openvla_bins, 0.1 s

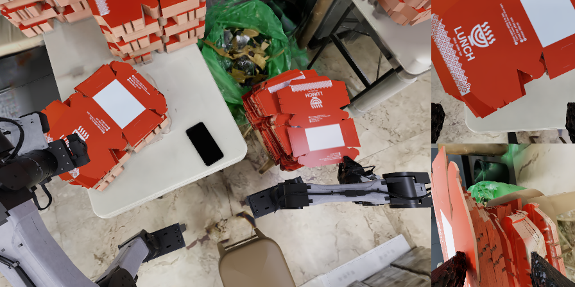R 573 80 1018, 1 -75 67, 0 67 75, 50. L -353 20 527, -18 -21 96, 94 -34 10, 94. Camera 984, 0 -27 -96

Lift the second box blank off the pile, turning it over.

128 128 128 128 128 128 134 128 128 128 128 128 128 255
